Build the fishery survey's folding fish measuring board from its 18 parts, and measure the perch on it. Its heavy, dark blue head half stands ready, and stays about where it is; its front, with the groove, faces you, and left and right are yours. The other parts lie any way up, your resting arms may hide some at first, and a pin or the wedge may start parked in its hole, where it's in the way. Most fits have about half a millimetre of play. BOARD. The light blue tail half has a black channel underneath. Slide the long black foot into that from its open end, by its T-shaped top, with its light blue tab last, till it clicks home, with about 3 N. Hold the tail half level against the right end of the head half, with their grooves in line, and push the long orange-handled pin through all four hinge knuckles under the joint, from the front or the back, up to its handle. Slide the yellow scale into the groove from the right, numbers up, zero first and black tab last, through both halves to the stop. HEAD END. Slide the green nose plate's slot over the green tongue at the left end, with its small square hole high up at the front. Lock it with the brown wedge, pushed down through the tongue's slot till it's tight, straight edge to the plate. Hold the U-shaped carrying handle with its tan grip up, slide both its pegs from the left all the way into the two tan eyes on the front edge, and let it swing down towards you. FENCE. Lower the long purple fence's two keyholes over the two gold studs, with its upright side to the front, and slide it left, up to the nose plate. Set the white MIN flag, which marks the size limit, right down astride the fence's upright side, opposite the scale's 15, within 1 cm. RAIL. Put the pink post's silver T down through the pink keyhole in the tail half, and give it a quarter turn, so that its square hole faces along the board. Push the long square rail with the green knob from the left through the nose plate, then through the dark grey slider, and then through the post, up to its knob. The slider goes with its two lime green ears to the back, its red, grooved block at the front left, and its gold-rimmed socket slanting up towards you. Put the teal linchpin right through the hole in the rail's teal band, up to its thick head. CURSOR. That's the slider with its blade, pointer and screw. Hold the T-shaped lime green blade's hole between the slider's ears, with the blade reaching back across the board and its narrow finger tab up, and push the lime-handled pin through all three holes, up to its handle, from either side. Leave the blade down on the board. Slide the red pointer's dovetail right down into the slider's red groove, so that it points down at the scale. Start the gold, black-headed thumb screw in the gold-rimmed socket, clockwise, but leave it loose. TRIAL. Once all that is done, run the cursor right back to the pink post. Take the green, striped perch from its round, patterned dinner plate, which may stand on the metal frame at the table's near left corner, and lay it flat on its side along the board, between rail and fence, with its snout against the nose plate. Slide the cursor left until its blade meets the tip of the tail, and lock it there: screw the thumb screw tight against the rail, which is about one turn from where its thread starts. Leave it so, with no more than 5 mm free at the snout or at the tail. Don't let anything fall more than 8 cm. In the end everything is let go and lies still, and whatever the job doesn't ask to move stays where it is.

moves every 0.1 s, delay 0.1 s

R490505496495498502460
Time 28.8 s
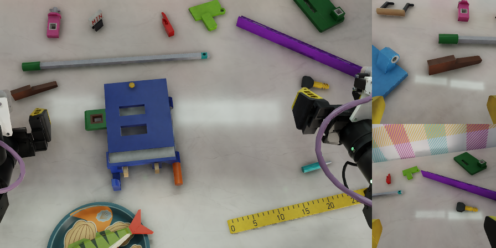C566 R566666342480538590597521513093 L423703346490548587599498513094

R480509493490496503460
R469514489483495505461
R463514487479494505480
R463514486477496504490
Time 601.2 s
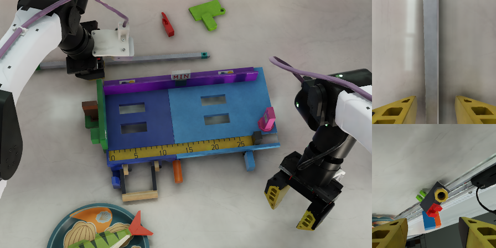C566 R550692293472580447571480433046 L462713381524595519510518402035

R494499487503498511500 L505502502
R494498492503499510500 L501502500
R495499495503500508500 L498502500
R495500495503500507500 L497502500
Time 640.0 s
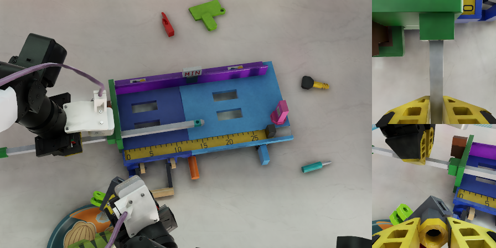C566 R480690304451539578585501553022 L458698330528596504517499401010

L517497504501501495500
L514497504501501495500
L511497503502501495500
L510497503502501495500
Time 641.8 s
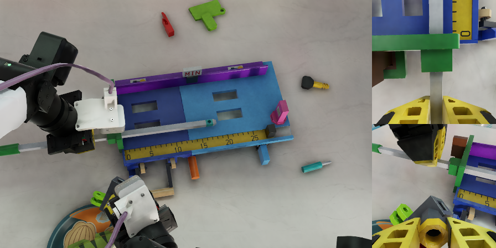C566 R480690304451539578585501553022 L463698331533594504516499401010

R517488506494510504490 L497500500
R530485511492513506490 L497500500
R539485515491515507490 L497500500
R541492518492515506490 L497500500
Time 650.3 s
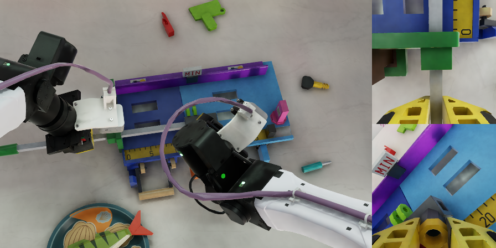C566 R518693337498562579577551462022 L463697331532595505516499401010

R490499497
R489499497
R491499498
R492499498
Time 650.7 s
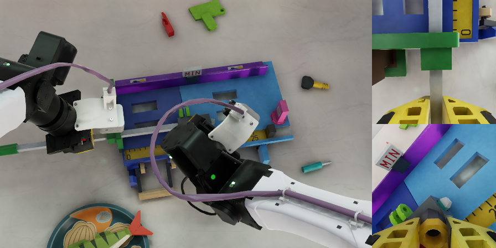C566 R515693336498562578577551461022 L463697331532595505516499401010

R491499498
R490499498
R491499498
R494499498
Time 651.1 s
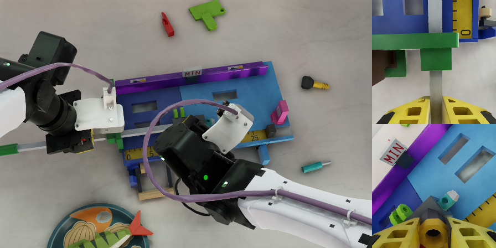C566 R513693336498562578577551461022 L463697331532595505516500401010

R497499499
hold
hold
hold
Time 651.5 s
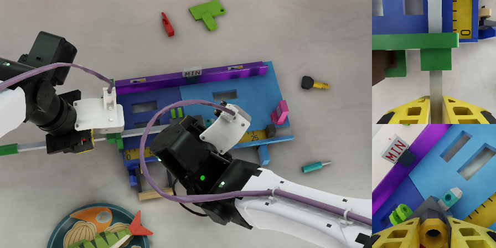C566 R512693336499562578577551461022 L463697331532595505516500401010

hold
hold
R502500500
R503500500
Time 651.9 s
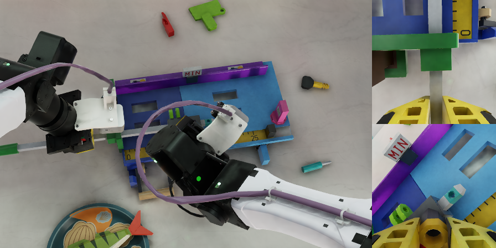C566 R511693335499562579577551461022 L463697331533594505515500401010

R503500500
R503500500
R502500500
R502500500
R496501499
R490501498
R485501497
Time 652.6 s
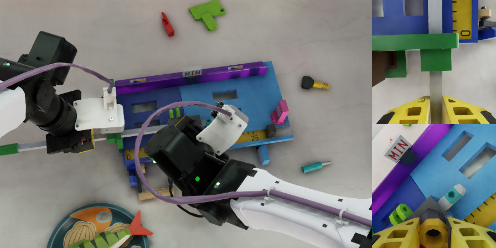C566 R511693335500561579577550461022 L463697331533594505516500401010

R481501497
R478502496
R474503496499497503490
R471504495498497505490 L503500499
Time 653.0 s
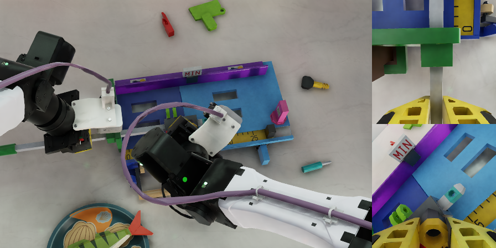C566 R510692335505560580578547459022 L462698331531595505516500401010

R467505495498496506490 L504500499
R467505495498495507490 L504500499
R463506494497493508490 L504500499
R460506494497492510490 L504500499
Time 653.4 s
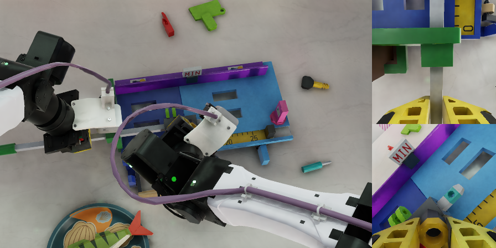C566 R509691335511559580579544457022 L461698331531595505516500401010

R457506493497491511490 L504500499
R457506493497491512490 L504500499
R455505493496490512490 L504500498
R452506493496490513490 L504499498
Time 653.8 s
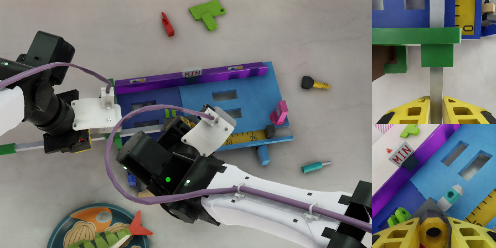C566 R509691335515557581579543455022 L461698331531595505516500401010

R449506492496489513490 L504500498
R449506492496489514490 L505499498
R450506492496488515490 L505499498
R451506492495488515490 L506499497
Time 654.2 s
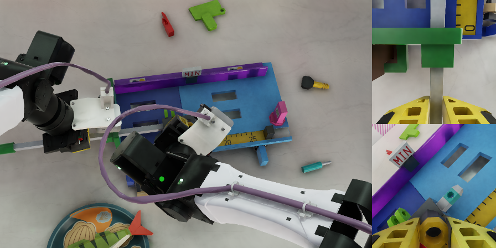C566 R509691335517557581579541454022 L461698331530595506516501401010

R451507492495488515490 L506499497
R451507492495488515490 L506499497
R451507492496488516490 L506499497
R451507492496488516490 L506499497
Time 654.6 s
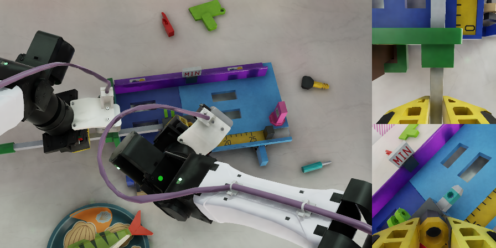C566 R509691335518557580579541454022 L461698331530595506516501401010

R451507492496488516490 L506499497
R451507492496487516490 L506499497
R451507492496487516490 L506499497
R451507492496487516490 L506499497
R451507492496487516490 L506499497
R451507492496487516490 L506499497
R451507492496487516490 L506499497
R500500500500500500490 L506499497
L506499497
R498501499 L506499497
R497501499 L506499497
R497501499499499501514 L506499497
R497501499499499501513 L506499497
R497501499499499501512 L505499498
R498503498 L499501498
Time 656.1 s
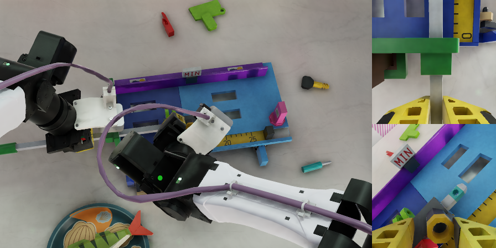C566 R509690335518556581579541454034 L463697331532595506516500401010

R497503498 L498501498
R497503498 L498501498
R496497493 L497501498
R495491487 L497501498
R494481479 L497501498
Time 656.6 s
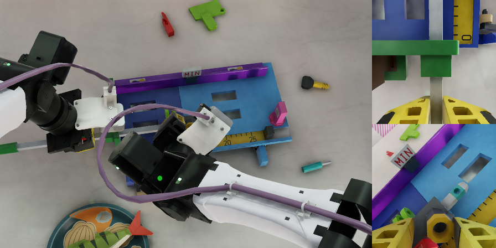C566 R508690335517556581579542454034 L463697331533594506516500401010

R497473474 L497501498
R503461479496501503486 L497501498
R510450486494503506486 L497501498
R513454500489507509492 L497501498
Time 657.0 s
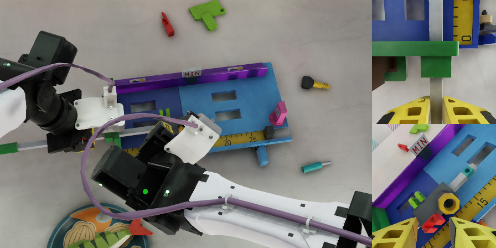C566 R502683329512558581578545456025 L463697331533594506516500401010

R512464509484509510500 L497501499
R514483516480510510500 L498501499
R519500520477512508500 L498500499
R519519518474511506500 L498500499
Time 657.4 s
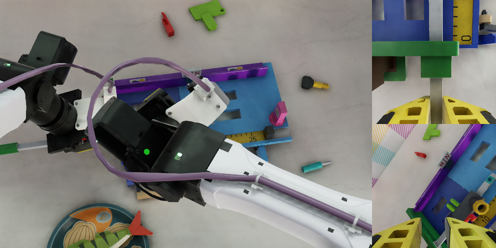C566 R499665334506565576564556448021 L463697331533594505516500401010

R518526516472511506500 L498500499
R519526514473511508500 L498500499
R519523514474511510500 L498500500
R521525512474511510500 L498500500
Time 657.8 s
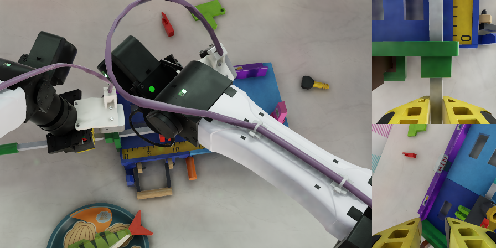C566 R501667344505578562551551431021 L463698331533594505516500401010

R521527510474511511500
R522530507473511511500
R522531503473511512500
R522531500473510513500
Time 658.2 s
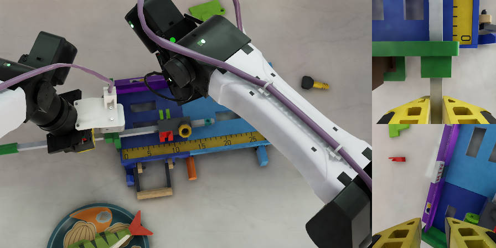C566 R506670352500588547535544417021 L463698331533594505516500401010

R522531496473510514500
R520531490472509515500
R518531485472508516500
R515532474471505516500
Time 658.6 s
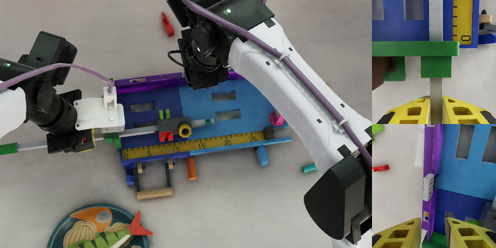C566 R511676356491595530521531407021 L463698331533594505516500401010

R514532466472503515500
R511529465475502511500
R507519465480501510500
R505507469486500509500
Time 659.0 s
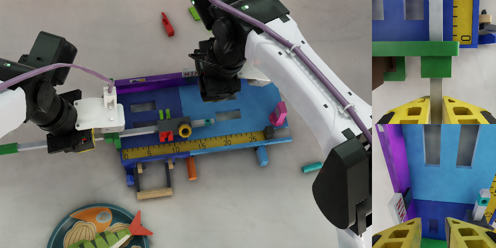C566 R515686351482598511515513402021 L463698331533594505516500401010

R506506469488500508500
R507498475491500508500
R506492483495500508500
R506491486496500507500
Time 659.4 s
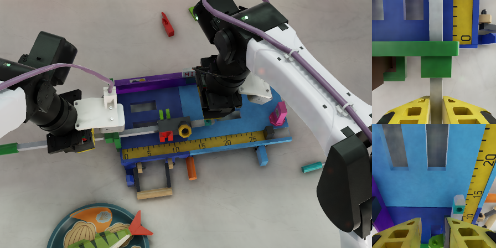C566 R515690345479598500515504401021 L463698331533594505516500401010

R506493485495500506500
R507495483495499505500
R507496482495499505500
R508495482495499505500
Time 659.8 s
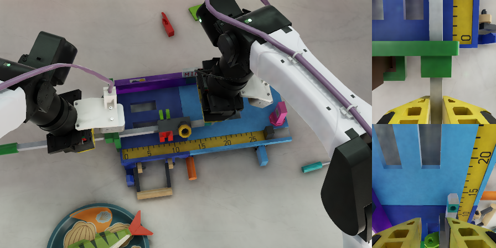C566 R516691343476597499515502401021 L463698331533594505516500401010

R507493485496500505500
R506492488497500505500
R506491490497500504500
R506492490497500504500
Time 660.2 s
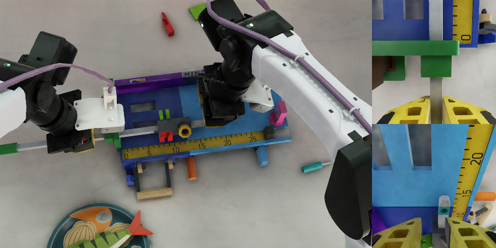C566 R516691341475597497516501401021 L463698331533594505516500401010

R507492490496500504500
R507492490496500504500
R506493491497500503500
R504496491497500501500
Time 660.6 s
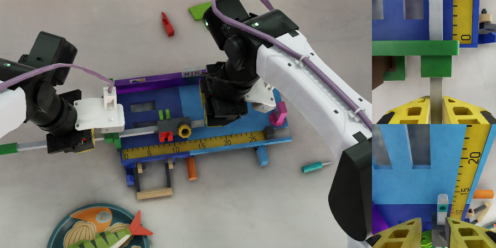C566 R517690341473596497515502401021 L463698331533594505516500401010

R502499492497499500500
R502502493497499499500
R502502495497500499500
R502502496
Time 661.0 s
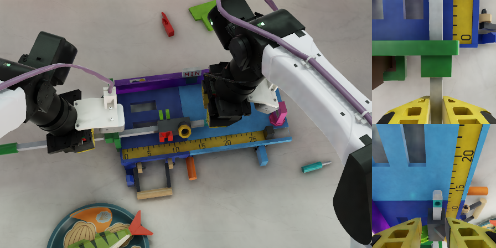C566 R517689339471596496516501401021 L463698331533594505516500401010

R501502498
hold
hold
hold
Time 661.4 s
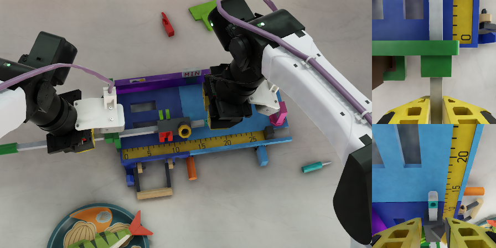C566 R517689339472596495516499401021 L463698331533594505516500401010

hold
R498508499
R495514498500500499500
R493519499
R491519505503501500500
R487519508504501500500
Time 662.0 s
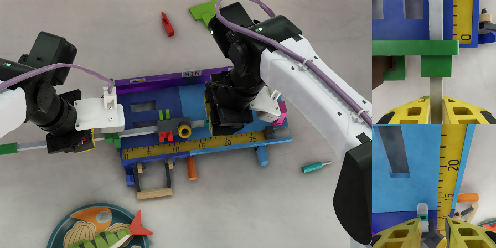C566 R519692336473596491516495401021 L463698331533594505516500401010

R483519508504501500500
R479516508504501500500
R477515506504500500500
R479515505
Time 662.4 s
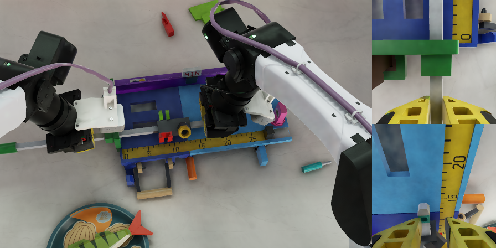C566 R516694336472596493516497401021 L463697331532594505516500401010

R481515506
R482515506
R482514506
R480514507
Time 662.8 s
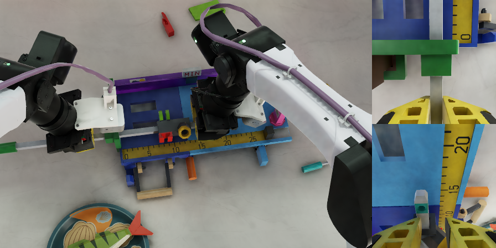C566 R512695335472596494516498401021 L463697331532594505515500401010

R479513507
R480513508
R480513507
R482513507
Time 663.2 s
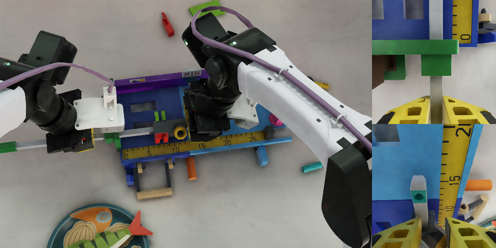C566 R509695335472596493516498401021 L463697331532594505515500401010

R482513507
R482513507
R483513508
R485512508
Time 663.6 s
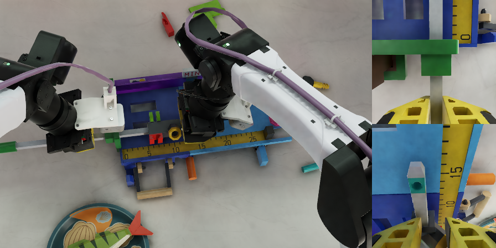C566 R506695334471596493515498401021 L463697331533594505515500401010

R488513508
R489513508
R490513508
R490513508
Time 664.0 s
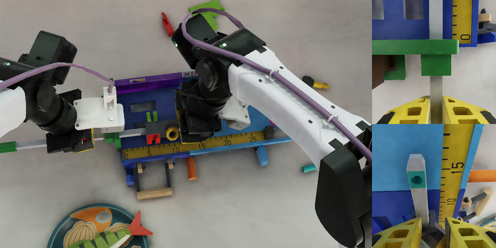C566 R505695334471596493515498401021 L463697331533594505515500401010

R492512507
R495512505
R496510504
R496510503
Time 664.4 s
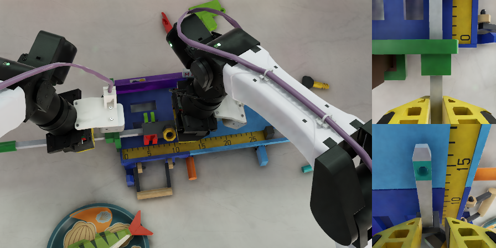C566 R504695335472596494515498401020 L463697331533594505515500401010

R497510503
R497510503
R497510503
R497510503
R496510503
R496510503
R497509503
R497509503
R498505504501500500508
R499502504501500500508
R502500506501500499505
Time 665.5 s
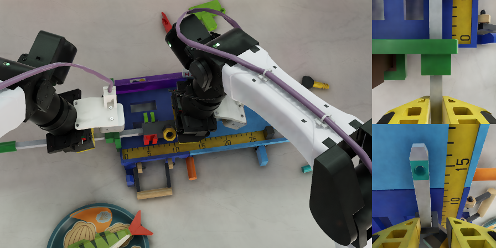C566 R504696335473596494515498401025 L463697331533594505516500401010

R507494506501500498500
R509485506503500498500
R510483505503500499500
R514484502501500497500
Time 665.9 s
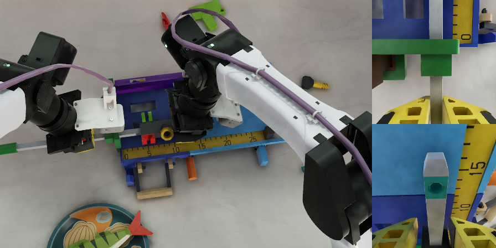C566 R503698337474596495515499401027 L463698331533594506516500401010

R516484502501500496500
R517483502500500496500
R516486500500500497500
R514489498
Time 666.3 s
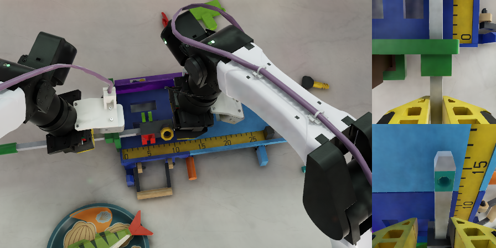C566 R503696338476597497514501401027 L463698331533594506516500401010

R514490497
R513490497
R513490496
R513490497
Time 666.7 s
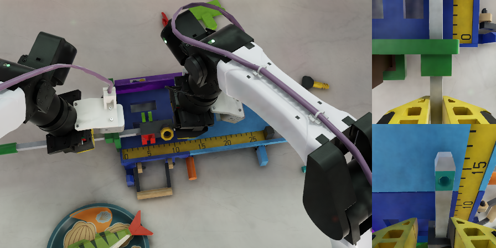C566 R504696338476597497515501401027 L463698331533594506516500401010

R511490498
R509490500
R504490500
R500490501
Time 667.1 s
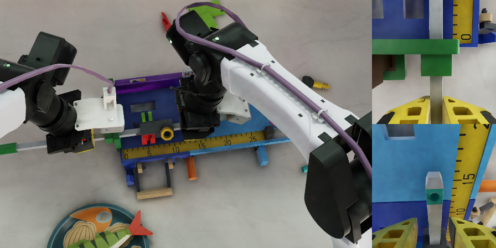C566 R507697337479598494515498401027 L463698331533594506516500401010

R498490501
R498490501
R498492501
R499496501
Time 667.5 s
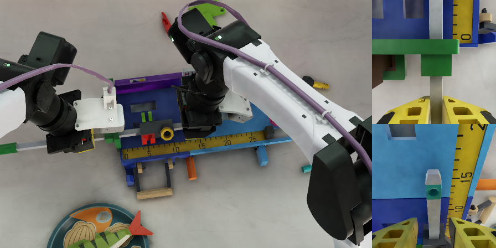C566 R507694337478598496515499401027 L463698331533594505516500401010

hold
R499502500
R499502500
R499502500
R499502500
R499502500
R499502500
hold
R499502500
R500502500
R497505498
R495507496499500500500
R496508497
R496511497
R495513497
R495514497
R494516496
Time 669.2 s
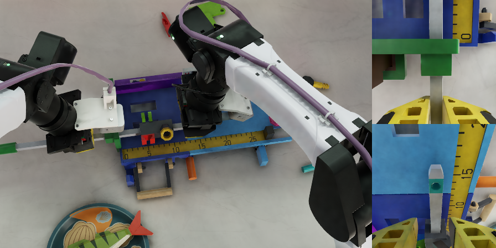C566 R507694338478597497515500401027 L463698331532594505516500401010

R494518496
R494518496
R494516497
R494514497
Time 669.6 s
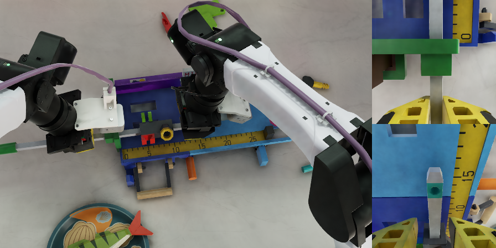C566 R507695337478597497515500401027 L463698331532594505516500401010

R495513497
R495513496
R496513496
R496513496
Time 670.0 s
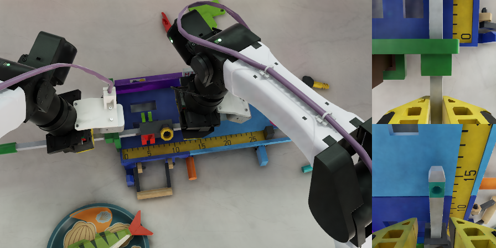C566 R506695337477597497515501401027 L463698331532594505516500401010

R496512497
R497509499
R499507500
R500506499
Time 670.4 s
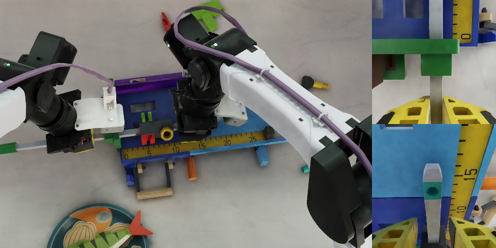C566 R505697337477597497515501401028 L463698331532594505516500401010

R501505499
R501502499
hold
hold
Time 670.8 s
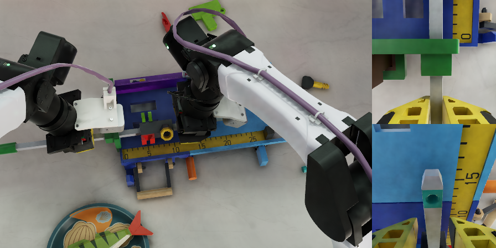C566 R505698337478597496515500401028 L463698331532594505516500401010

hold
R500500499499499500495
R500500499499499500495
R500500499500499500495
R501499500500499500495
R501498500500500500495
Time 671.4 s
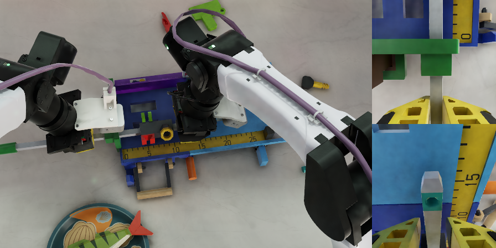C566 R505699337478597496515499401021 L463698331532594505516500401010

R500498500500500500495
R501498500500500500495
R501498500500500500495
R500498500500500500495
